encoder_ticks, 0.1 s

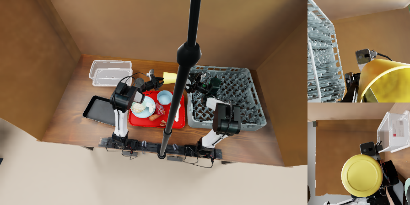R joints -3 96 45 50 -66 90, 393 -109 255, 43 90 -1, -3 0 -100, 95. L joints -13 116 46 80 50 -89, 409 9 218, 42 -90 13, -18 6 98, 7. Camera -178 43 992, 47 3 -88, 9 -100 1
2019,3142,2560,2620,1294,3071,95,1898,3364,2575,2960,2615,1038,7

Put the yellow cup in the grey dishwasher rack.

2021,3143,2561,2624,1294,3070,95,1898,3368,2590,2961,2622,1031,0
